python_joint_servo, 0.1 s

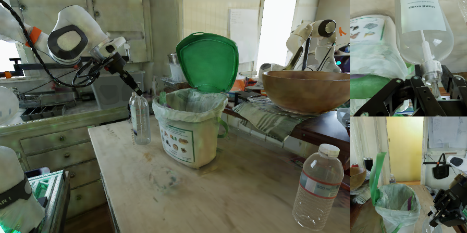R joints -12 -45 45 -158 25 152 15, 424 192 234, 56 -2 -83, 4 100 0, 33. Camera 290 -511 369, 36 87 -33, 92 -39 -3
arm.servo_j([-0.209, -0.780, 0.783, -2.751, 0.429, 2.657, 0.262])
arm.gripper.move(0.033)

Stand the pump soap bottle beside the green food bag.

arm.servo_j([-0.133, -0.910, 0.724, -2.857, 0.457, 2.627, 0.249])
arm.gripper.move(0.000)
